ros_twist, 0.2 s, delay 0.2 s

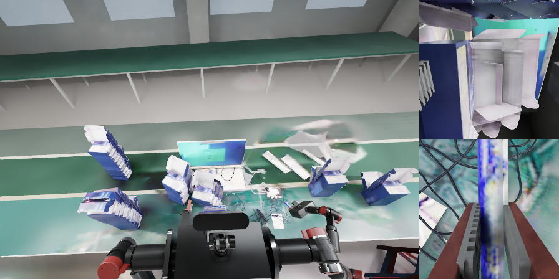R 322 -545 86, 37 20 -91, 46 -89 -1, 12. L 342 173 194, 99 -15 0, 0 -1 100, 69. Camera -94 25 1356, 66 0 -75, -3 -100 -3

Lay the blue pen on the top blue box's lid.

right_twist: {linear: {x: 0.263, y: 0.518, z: 0.143}, angular: {x: 0.40, y: -0.24, z: 0.66}}
right_gripper: {position: 0.007}
left_twist: {linear: {x: 0.000, y: 0.000, z: 0.000}, angular: {x: 0.00, y: 0.00, z: 0.00}}
left_gripper: {position: 0.070}
